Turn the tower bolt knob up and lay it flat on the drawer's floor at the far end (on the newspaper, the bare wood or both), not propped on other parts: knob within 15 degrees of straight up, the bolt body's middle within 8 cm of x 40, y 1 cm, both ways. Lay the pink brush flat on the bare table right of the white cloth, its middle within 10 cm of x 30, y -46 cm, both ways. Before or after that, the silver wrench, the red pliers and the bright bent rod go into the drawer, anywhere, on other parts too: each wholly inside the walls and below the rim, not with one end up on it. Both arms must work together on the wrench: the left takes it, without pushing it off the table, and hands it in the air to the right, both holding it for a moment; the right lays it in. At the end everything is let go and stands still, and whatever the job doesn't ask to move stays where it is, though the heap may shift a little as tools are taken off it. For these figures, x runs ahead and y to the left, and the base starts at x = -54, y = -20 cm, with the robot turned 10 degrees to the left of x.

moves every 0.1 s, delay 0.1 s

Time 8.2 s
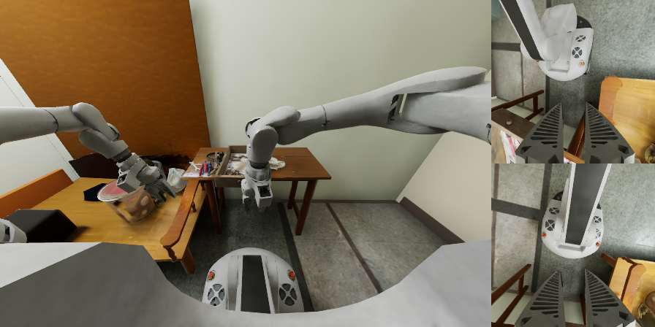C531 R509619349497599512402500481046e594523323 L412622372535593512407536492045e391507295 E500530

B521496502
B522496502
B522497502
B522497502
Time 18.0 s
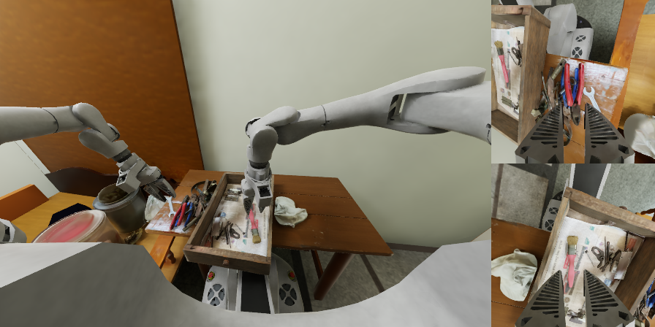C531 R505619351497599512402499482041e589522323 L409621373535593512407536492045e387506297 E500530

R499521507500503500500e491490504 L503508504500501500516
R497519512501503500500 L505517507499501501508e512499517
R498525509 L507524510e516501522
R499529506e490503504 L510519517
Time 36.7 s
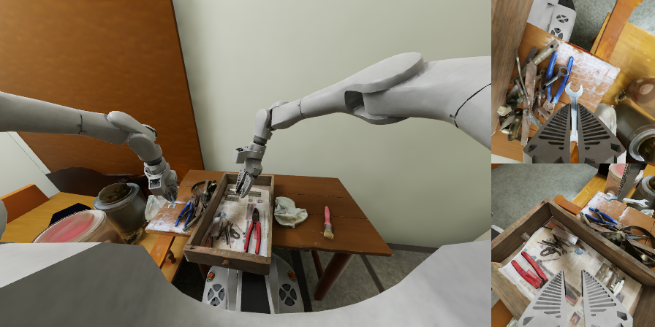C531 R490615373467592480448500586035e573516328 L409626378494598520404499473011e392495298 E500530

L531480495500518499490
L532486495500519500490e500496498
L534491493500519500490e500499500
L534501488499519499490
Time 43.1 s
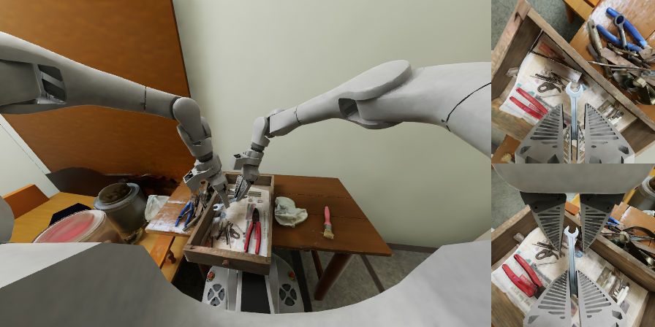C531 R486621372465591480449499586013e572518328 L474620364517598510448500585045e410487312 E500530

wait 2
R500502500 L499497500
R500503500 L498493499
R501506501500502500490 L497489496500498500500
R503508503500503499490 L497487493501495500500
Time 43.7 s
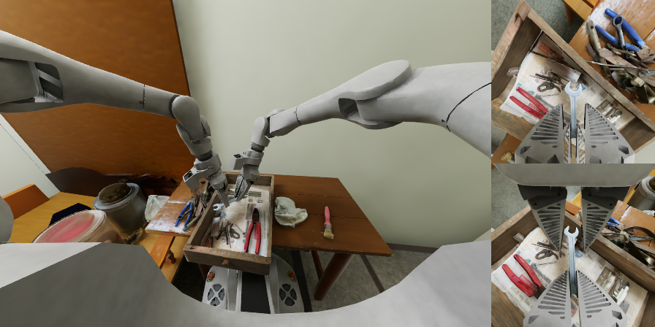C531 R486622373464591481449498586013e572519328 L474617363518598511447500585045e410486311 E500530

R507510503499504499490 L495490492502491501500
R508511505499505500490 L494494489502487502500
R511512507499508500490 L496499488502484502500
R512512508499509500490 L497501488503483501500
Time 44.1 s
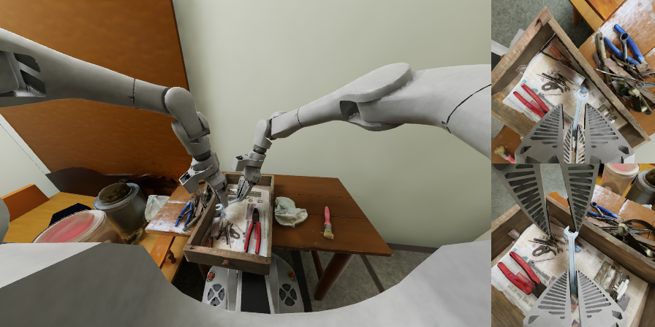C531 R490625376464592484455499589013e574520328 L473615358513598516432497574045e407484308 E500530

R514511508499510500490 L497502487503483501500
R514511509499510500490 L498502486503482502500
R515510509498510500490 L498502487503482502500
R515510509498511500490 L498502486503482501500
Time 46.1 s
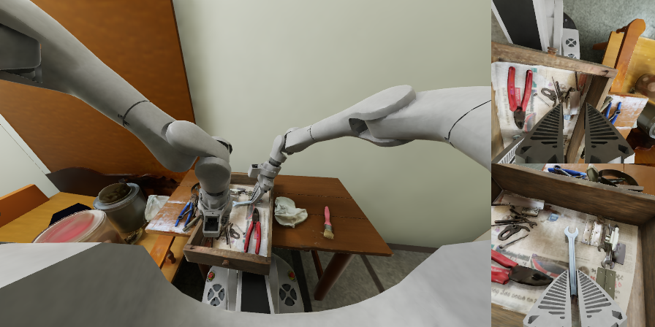C531 R505642387462592495487500599013e581528326 L469620338484595527401486493045e422477312 E500530

R500503499
R499503499
R499503498
R500502499
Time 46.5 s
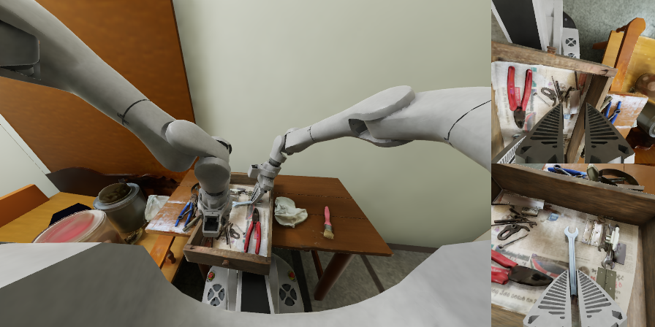C531 R505642387462592495486500599013e581528326 L468620338484595527401486493045e423476312 E500530

hold
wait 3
R500500500499500500515 L499503501
R500500500499500500515 L499506502
R500497499500500500513 L497514505e509502505
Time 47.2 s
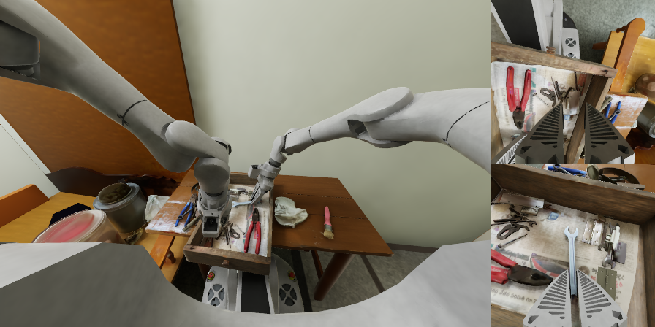C531 R505643387462592495487500599024e581528326 L468620338484595527401486493045e423477313 E500530

R502493499 L495521507500500499500e510506508
R506484502499502501500 L495525509
R510478504499503501500 L495528509501500499500
R510471501496505503500 L496527507
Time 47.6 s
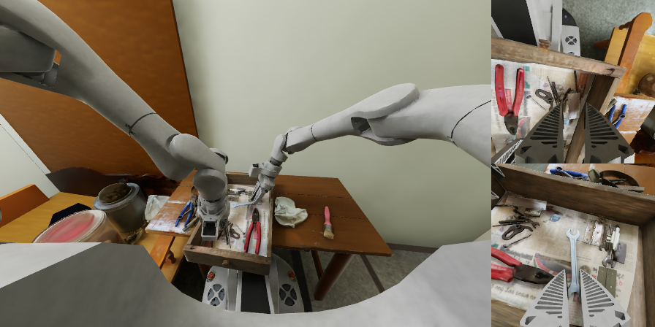C531 R507639386461592494487501599026e583526325 L466630341486595528401487493045e426481316 E500530

R509466499494507505500 L497523506
R508465499492510508500 L497518505
R507464498491511509500 L498514503
R508468498491511508500 L499508502
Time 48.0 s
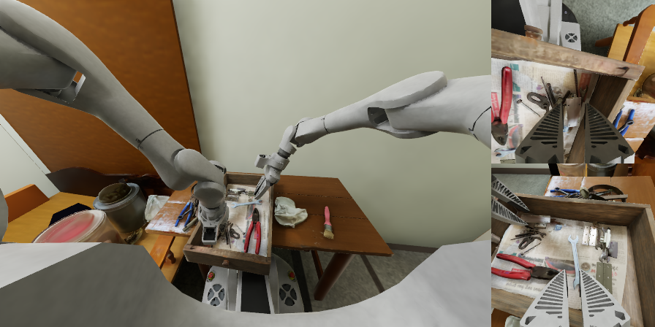C531 R511627384452587489498511599026e589522323 L465637343486595528401487493045e428486319 E500530

R506471499493509507500 L500504502
R505476499494507506500e513501494 L500503502
R502484500496505504500e508503496 L500502501
R504492498496504503500 L500501501500500499495
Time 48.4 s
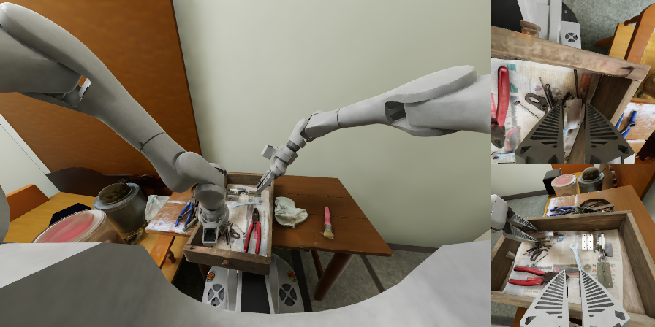C531 R513618384444582488507519598026e594522321 L465638343486595528401487493045e428487320 E500530

R503491497496504503500 L500501501500500499495
R501488498497504503500 L500500501500500500490
R500489499497503503500 L500500501500500500490
R499488501497503503500 L500500501500500500490
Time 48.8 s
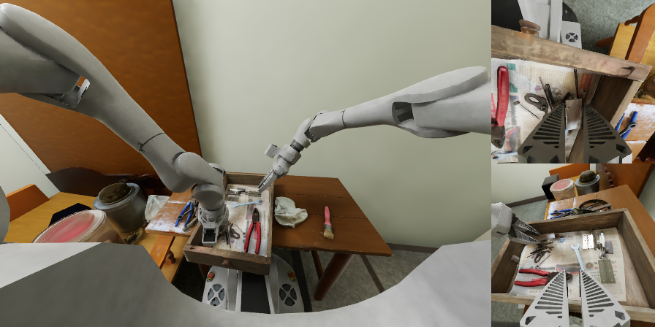C531 R514616382441580487510523597026e597522319 L465639343486595528401488493031e428487320 E500530

R500490501498503502500 L500500500500500500490
R500490500498502502500 L500500500500500500495
R499489501498503503500 L500500500500500500495
R499489501498503503500 L500500500500500500495
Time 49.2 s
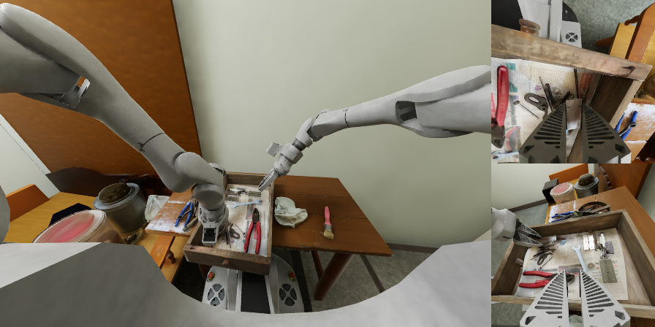C531 R514614382439578486512526596026e597522319 L465639343486595528401488493031e428487320 E500530

R500492502 L500500500500500500505
R498494502
R498494502
R497494501
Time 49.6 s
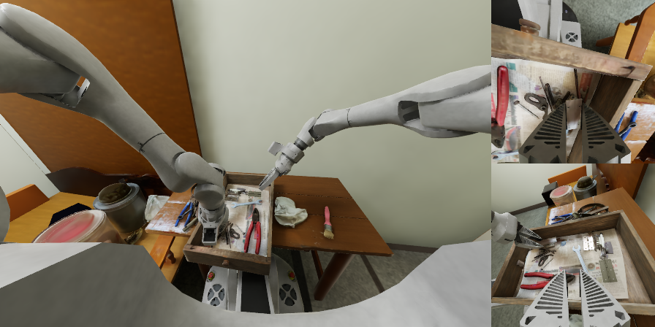C531 R515613382438577486513527595026e598522319 L465639343486595528401488493031e428487320 E500530

R497495501
R499496501
R500497501
hold
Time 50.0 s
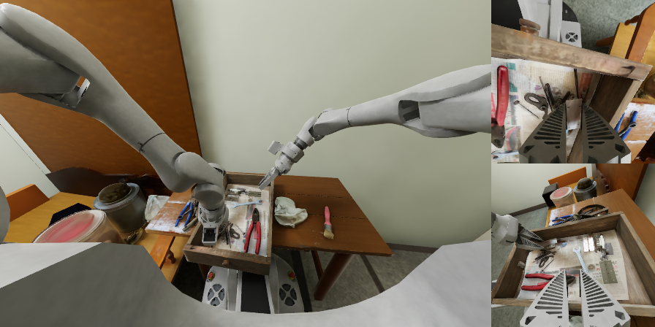C531 R514612382438577486513528595026e598522319 L465639343486595528401488493031e428487320 E500530

hold
hold
hold
R499500500499501501523 L501497499
R499500499498502501523 L501494498
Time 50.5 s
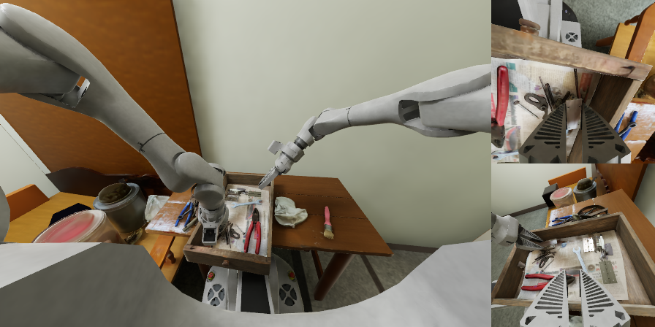C531 R514611383437576486513528595037e598522318 L465638343486595528401488493031e427486319 E500530

R499501498496504503512 L501485497
R498500497494506505500 L501477497
R499502496492509507500 L503473500500500498500
R499502496490510508500 L503472502500500496500
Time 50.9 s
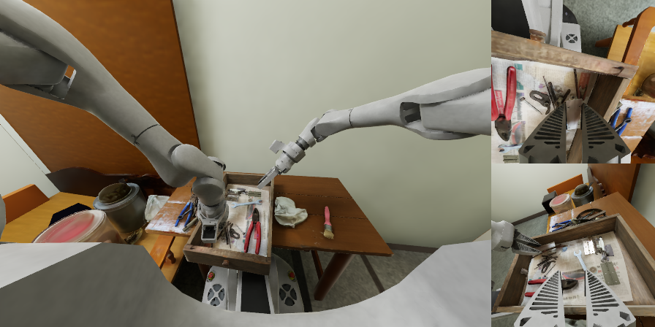C531 R513609382432572486518534592048e599523318 L465632342487595528401488493031e425483317 E500530

R500503496490511508500 L506476506501500491500
R499502495490511508500 L509481509501500486500
R500503496490511508500 L511484512502499482500
R499503496490511508500 L513486514502499480500
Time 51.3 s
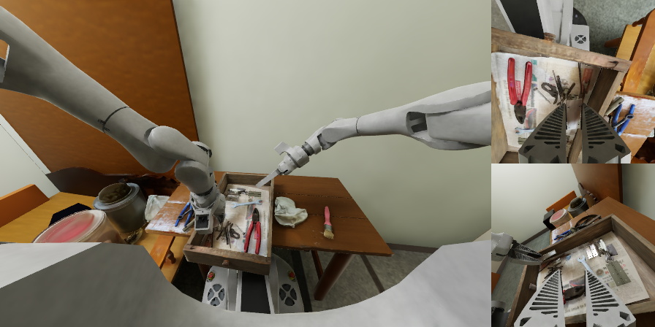C531 R512608381420559489527551582048e603529315 L468624345504596528400506493031e410478305 E500530

R499504496490511508500 L514487513502500480500
R499504495489510508500 L513486516502500480500
R500504495489510508500 L514486516502499480500e453532462
R500503496490511508500 L513486517502499480500e455540462
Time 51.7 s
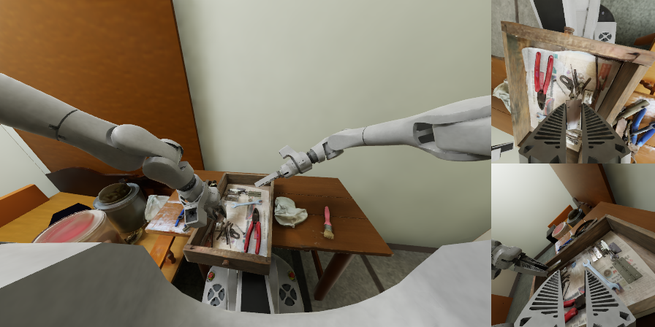C531 R511607380412547494531566569048e607533311 L473620349530591530406533495031e394484293 E500530

R500503496490511508500 L513489513501499478500
R499503495490511508500 L512488514501499479500
R499504495490510507500 L511487515501499480500
R499504494489510507500 L510489514501499480500e488528486
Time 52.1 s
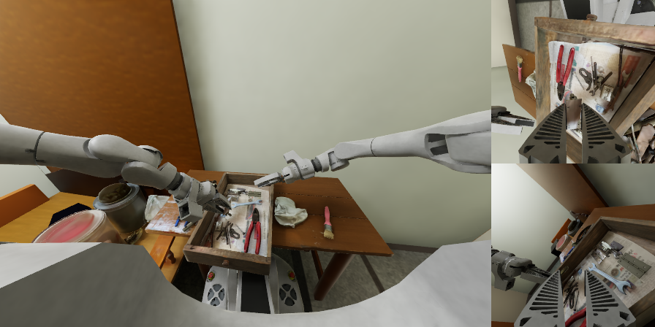C531 R510606379407536502531578555048e611538306 L479615354555577531420560495031e382497283 E500530

R499503495489511508500e511516483 L510490512501499480500e491526492
R499504495490511508500e511516481 L510493510500499480500
R501508492489510508500 L510494510500500481500
R500505494490510508500 L509496508500500481500
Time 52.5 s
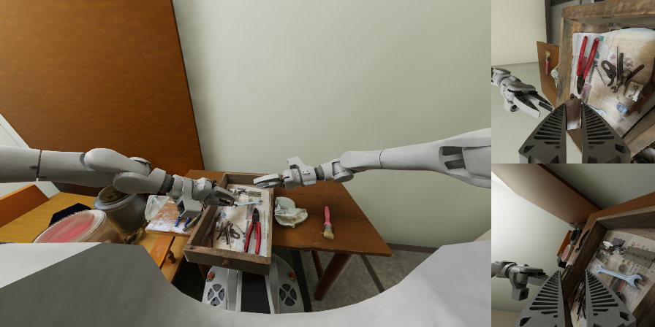C531 R509605378404525512528588538048e616542299 L484609360575557533441580497031e381504283 E500530

R499503496490511508500 L509498506499501481500
R499503496490511508500 L509499507499501481500
R499503496490511508500 L509501507499500482500e513521532
R499504496490511507500 L510502507499500482500e516526532
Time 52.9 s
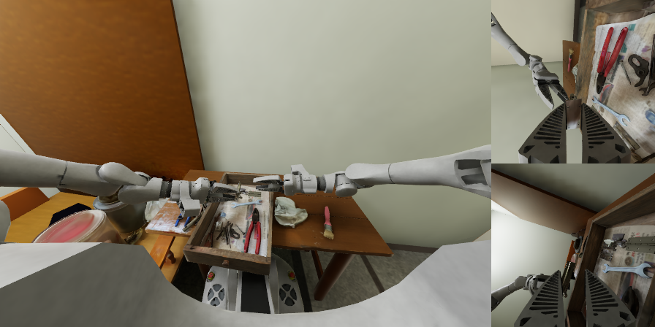C531 R508604377404516523522595523048e619545293 L488605364588536532463593499031e384509292 E500530

R500505495491509507500 L510503506499500483500
R500505495492508506500 L509505504499500486500
R500506495493507504500 L508504503499500488500
R500506496496504502500 L505503502499500493500
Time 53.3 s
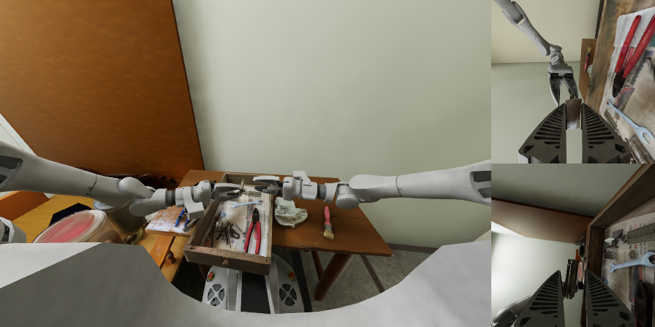C531 R507603376407509534513599509048e622546287 L492604367594512532487599499031e391519303 E500530

R501506497496503502500 L504503502500500495500e502517503
R500506497495504502500 L505498505501499493500e502520502
R500507496495504502500 L503504500499499492500
R500506496496504503500 L505503500499500493500
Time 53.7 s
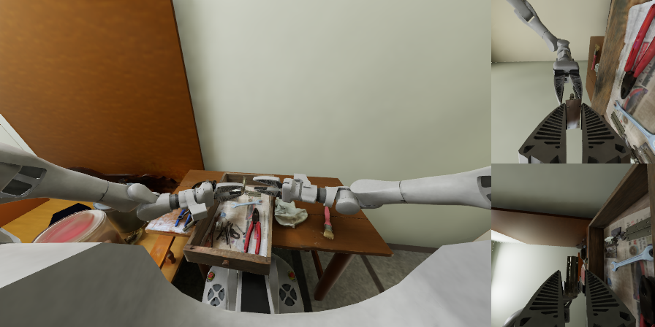C531 R507602376408508538510599505048e623547285 L494603369594505533495600500031e393525306 E500530

R500506497496504503500 L506500503500500493500
R500506497496503502500 L504499503500500494500e502519499
R501506497 L502501501e497513495
R501507497 L497508496
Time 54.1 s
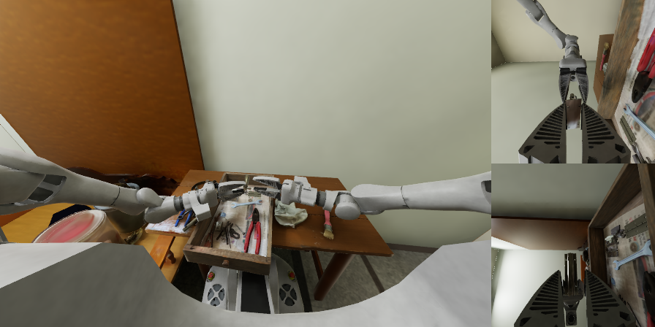C531 R507602376409505542506600500048e623548283 L496603370595496532504600501031e395531308 E500530

R501506498 L499503498
R500506498
R500506498
R500504498
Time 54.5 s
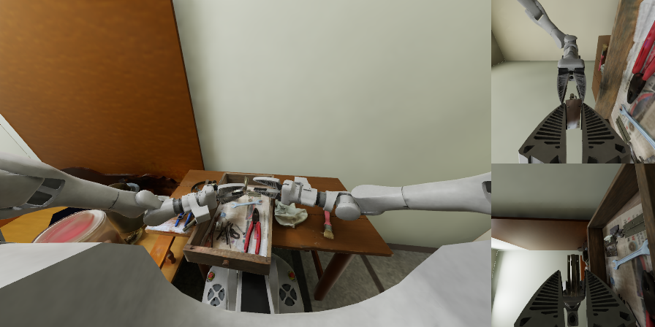C531 R507603375409506542506600500048e623548283 L496604370595497533503600500031e395532307 E500530

R500503499
hold
hold
hold
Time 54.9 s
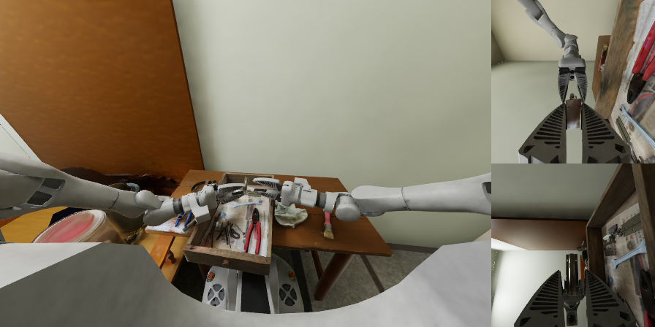C531 R507604375409506542506600499048e623548283 L496604370595497532503600500031e395532307 E500530

hold
R498500502
R495500503501501499500
R488500506
R484499507501501500500
R488499505
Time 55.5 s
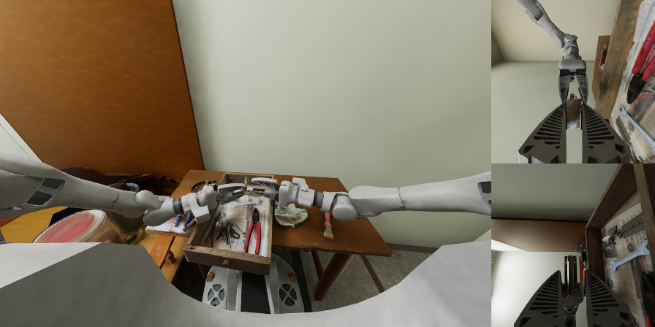C531 R504605377410507544508600500048e622548284 L496604369595497532503600500031e395532307 E500530

R489498504
R489498505
R490498505
R492498505
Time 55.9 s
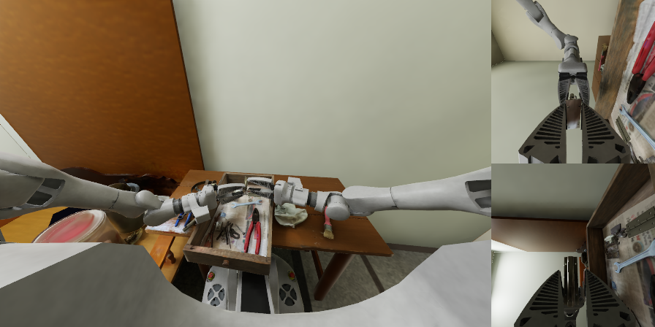C531 R501605378410507543508600500048e621549287 L496604369595497532503600500031e395532307 E500530

R495498504
R495498504
R494498504
R493497504
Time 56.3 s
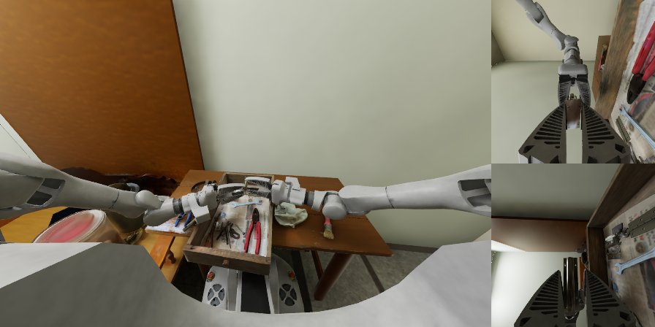C531 R498605380410507543508600500048e620550288 L496604369595497532503600500031e395532307 E500530

R495497504
R496498503
R498498502500501499495
R499497502500501500495
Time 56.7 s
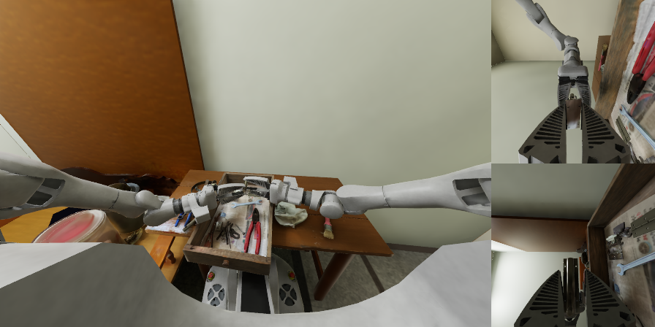C531 R497606380410508544509600499046e619551289 L496604369595497532503600500031e395532307 E500530

R499495502501500501490
R499495502501500500490
R499497502501500500490
R500499501500500500490
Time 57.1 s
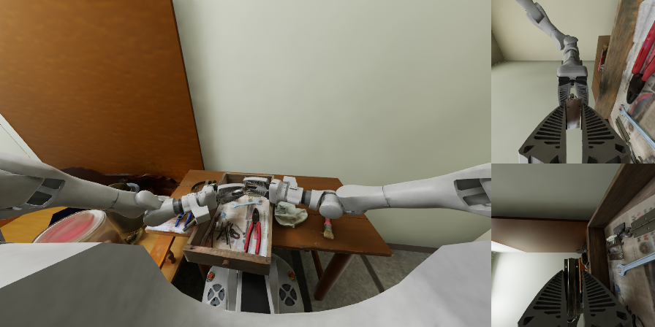C531 R496605380411507544508600500031e619550289 L496604369594497533503600500031e395533307 E500530

R500499501500500500490
R500499501500500500495
R500499501500500500495
R500499501500500500495
